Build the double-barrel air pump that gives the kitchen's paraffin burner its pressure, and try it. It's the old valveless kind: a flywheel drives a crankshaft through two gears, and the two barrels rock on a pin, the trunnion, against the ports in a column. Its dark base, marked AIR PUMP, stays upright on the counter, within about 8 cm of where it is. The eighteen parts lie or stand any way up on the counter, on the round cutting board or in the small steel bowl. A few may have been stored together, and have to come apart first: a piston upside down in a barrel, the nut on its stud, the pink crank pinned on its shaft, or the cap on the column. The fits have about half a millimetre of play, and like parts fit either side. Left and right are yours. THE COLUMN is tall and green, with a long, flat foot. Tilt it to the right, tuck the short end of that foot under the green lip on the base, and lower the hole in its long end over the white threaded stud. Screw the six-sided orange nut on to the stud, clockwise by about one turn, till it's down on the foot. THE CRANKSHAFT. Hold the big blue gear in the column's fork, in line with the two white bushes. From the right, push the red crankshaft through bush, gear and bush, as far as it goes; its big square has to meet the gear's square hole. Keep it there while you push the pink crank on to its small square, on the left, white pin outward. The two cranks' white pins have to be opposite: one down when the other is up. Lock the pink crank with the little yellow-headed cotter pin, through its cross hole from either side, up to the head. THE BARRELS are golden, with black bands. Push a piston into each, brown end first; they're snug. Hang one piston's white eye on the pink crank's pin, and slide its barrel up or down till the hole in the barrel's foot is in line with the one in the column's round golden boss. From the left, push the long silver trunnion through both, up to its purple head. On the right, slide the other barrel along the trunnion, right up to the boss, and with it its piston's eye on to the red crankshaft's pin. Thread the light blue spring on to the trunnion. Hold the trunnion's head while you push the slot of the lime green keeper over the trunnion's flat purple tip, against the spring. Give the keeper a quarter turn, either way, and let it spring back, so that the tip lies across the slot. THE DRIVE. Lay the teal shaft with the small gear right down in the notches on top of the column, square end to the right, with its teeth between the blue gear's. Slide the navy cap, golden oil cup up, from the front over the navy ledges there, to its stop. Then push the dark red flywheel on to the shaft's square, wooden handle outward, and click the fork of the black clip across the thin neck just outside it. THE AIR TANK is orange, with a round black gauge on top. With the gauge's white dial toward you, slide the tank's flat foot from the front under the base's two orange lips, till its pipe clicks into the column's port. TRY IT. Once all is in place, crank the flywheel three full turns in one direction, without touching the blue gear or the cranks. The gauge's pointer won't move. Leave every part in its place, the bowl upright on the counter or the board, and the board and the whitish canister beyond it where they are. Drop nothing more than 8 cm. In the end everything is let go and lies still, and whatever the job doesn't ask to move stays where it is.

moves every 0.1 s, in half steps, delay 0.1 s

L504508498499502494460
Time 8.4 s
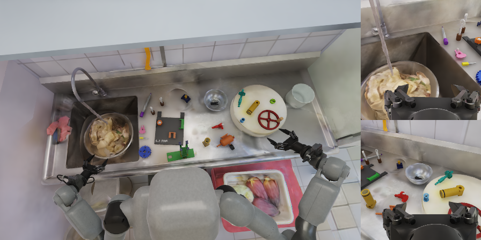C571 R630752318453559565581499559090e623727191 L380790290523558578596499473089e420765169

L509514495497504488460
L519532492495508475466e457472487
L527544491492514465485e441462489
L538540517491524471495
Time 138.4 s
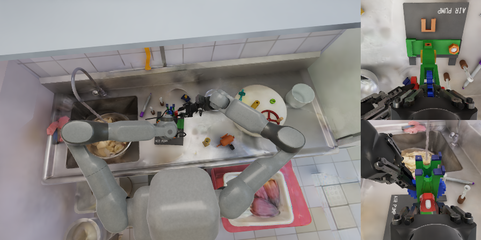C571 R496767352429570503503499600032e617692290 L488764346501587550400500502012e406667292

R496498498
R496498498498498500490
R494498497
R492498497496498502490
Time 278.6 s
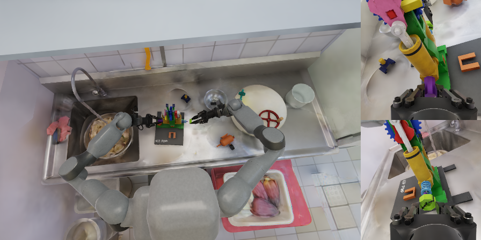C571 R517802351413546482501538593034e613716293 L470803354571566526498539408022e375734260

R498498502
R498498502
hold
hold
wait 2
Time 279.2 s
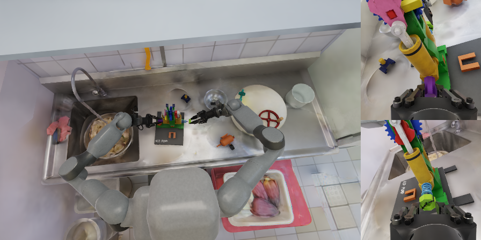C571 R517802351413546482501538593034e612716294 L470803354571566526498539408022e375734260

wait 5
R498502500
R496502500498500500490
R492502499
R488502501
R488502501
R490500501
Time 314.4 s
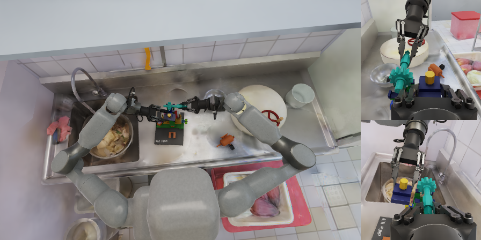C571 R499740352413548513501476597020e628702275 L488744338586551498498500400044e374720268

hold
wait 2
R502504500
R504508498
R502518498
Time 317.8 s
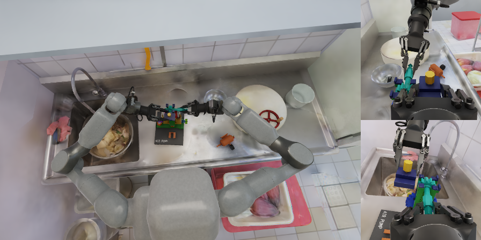C571 R500752352414549512501477597020e628704275 L488744339586550499498500400044e375720269

L501500512
L499500510
L501502510e501486508
L501502510e501484508
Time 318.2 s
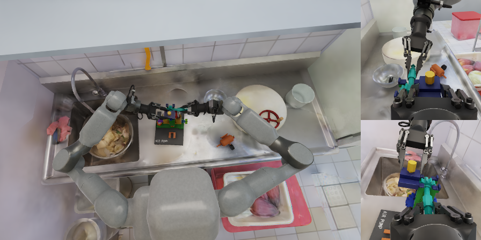C571 R500752352414549512501477597020e628704275 L488743342586550498498500400044e376719270

L499502512
L499500510
L499500510
hold
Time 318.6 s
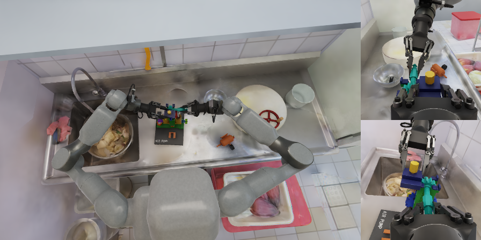C571 R500752352414549513501477597020e628704275 L488744343586551498498500400044e376718272

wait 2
L501500510
L500500518
L499500526
L499500528
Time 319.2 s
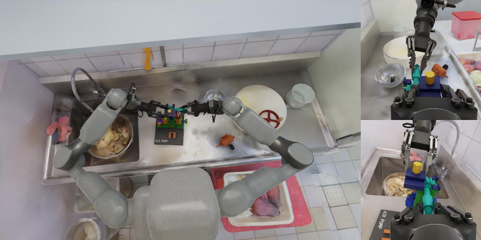C571 R500752352414549513501477597020e628704275 L488744345586550497497500400044e377717273

L499500524
R498500496 L499500528
R499502492 L498502532
R497502492 L498502534504494500490
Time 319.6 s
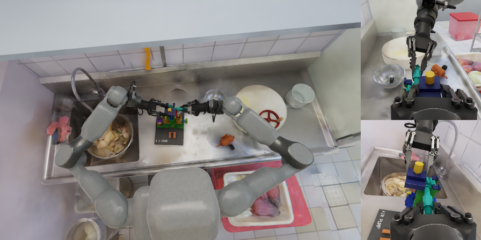C571 R500752354414548514503476597020e628704275 L488743347586550495495499400044e379717275

R497502488 L498504534504494502490
R496504485 L496506534504494502490e503488508
R494504483 L494506534504492502490e503486508
R492504481 L494508536502492502490
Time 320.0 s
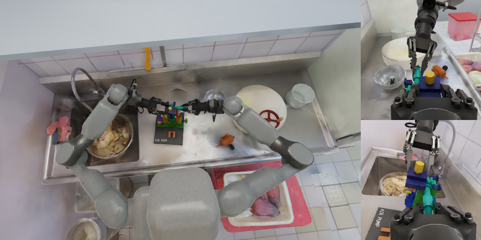C571 R501751355414548515503476597020e628704275 L489742348586550495495499400044e380716277

R492504481 L494508538504492502490
R492506479 L492508533504492500490
R493506477496494500490 L492510529504492502490
R492506479 L494508519502494502490
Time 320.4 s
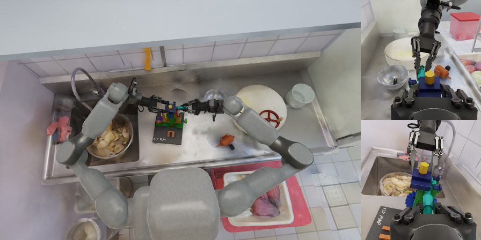C571 R500752353414549513502477597021e628704275 L488743351586550497497500400044e380715278

R499502492 L498502514
R499502492 L498502514
R499502492 L498502514
R499502494 L496502514
R499500494 L496502514
R499500494 L496502514
R499500494 L496502514
R499500494 L496502514
R499500494 L496502514
R499500494 L496502514
R499500494 L496502514
R499500494 L497502508
R499500494 L498502500
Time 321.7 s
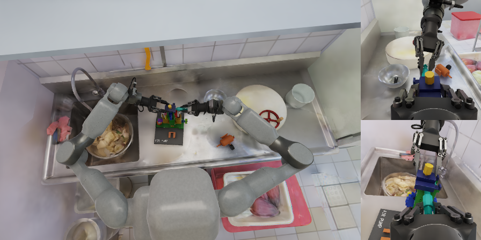C571 R500752353414549513502477597020e628704275 L488743351586551497497500400044e380715277

R498500496 L498502496
L499500494
L498498500
L498498504
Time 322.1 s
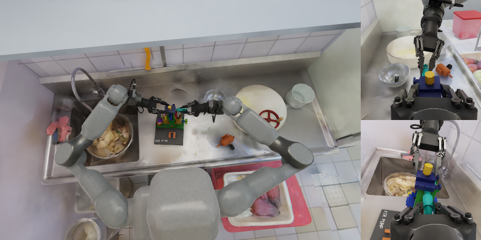C571 R500752352414549512501478597020e628704275 L488744350586551499498500400044e379715276

L499498506
L499498510
L498498514
L498498518
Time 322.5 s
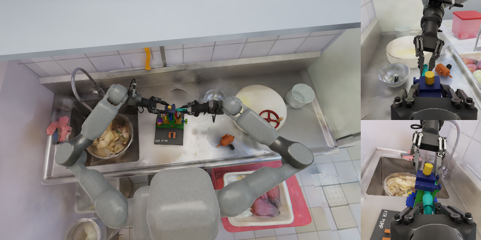C571 R500752352414549512501478597020e628704275 L488744350586551498498500400044e379715277

L498498518
L498498520
L498500520
L498500518e500488502
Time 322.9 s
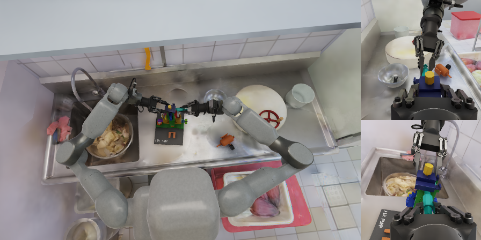C571 R500752352414549513502478597020e628704275 L488744351586551497497499400044e380715278

L498500516e498488502
L496500516
L496500516
L498500516
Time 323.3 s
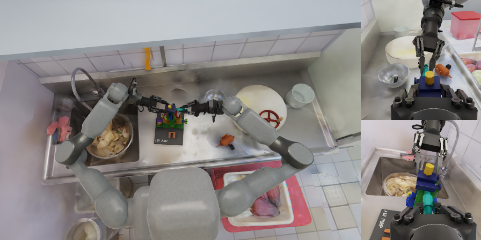C571 R500752352414549513501478597020e628704275 L488744351586551497497499400044e380714278

L498500516
L496500516
L496500516
L498500516
L498500516
L496500516
L496500516
L498500516
L499500510
L500500504504498498490
L498500504504500500490
L498500504504500504490
L498500500
L496498502500500504490
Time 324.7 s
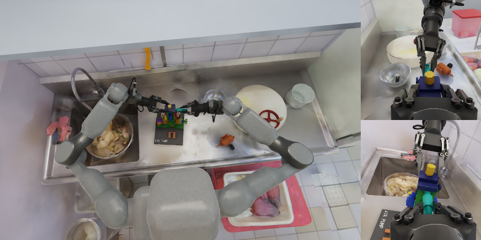C571 R500752352414549512501478597020e628704275 L488744352585552498497502400044e380713278

L496498502
L496496502500498500490
L496494502500498496490
L496494502501500494490
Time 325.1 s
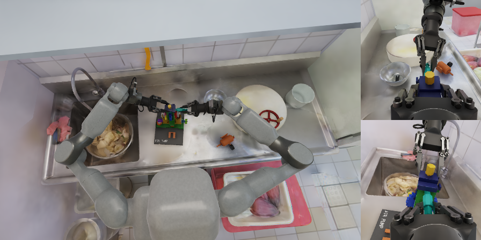C571 R500752352414549512501478597020e628704275 L488744352585553498497501400044e380713278

L498494502501500492490
L500494502499500492490
L500496502
L500498502
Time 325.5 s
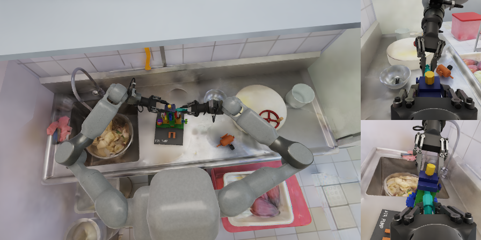C571 R500752352414549512501478597020e628704275 L488744352587549498497501400044e380714277

hold
L498498504502498502490
L498498504e498486500
L497498506502498504490
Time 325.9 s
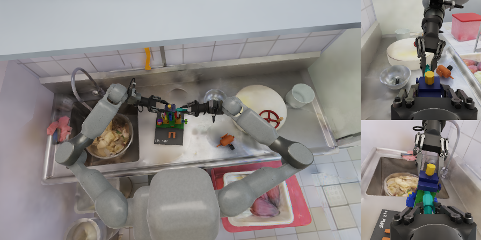C571 R500752352414549512501478597020e628704275 L488744352587549498497501400044e380714277

L497498508
L499498512
L497498512
L497498510
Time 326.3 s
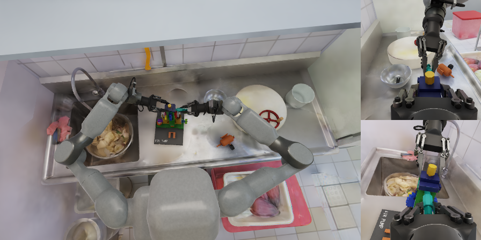C571 R500752352414549512501478597020e628704275 L488744353586550498497501400044e380713278

L497498512
L497498512
L497498510
L497498510
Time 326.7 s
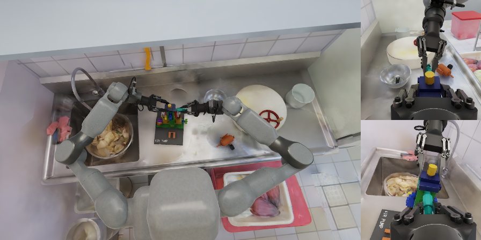C571 R500752352414549512501478597020e628704275 L488744353586550497496501400044e380713278

L497498510
L497498510
L497498510
L497498510
L497498510
L497498510
L497498510
L497498510
L497498510
L497498510
R500500500500500500515 L497498510502498500526
R500500500500500500515 L497498510502498500526
R500500500500502500513 L497498510502498500523
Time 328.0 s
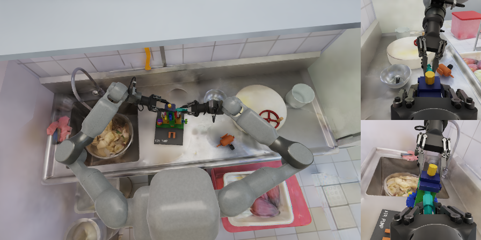C571 R500752352414549512501478598030e628704275 L487743355586550499498502400061e380713278

L502502496500500500507
L502502496
L503502494
L502502496
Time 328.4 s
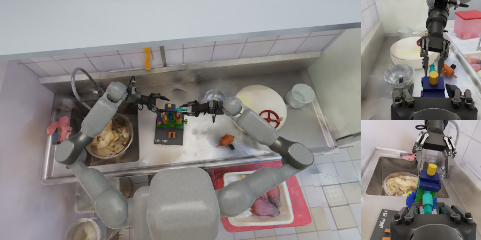C571 R500752352414549513502478597033e628704275 L487743355586550500498503400068e380712278

hold
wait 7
R512494497 L490496501
R525486497 L482490500
R549474498 L468480502
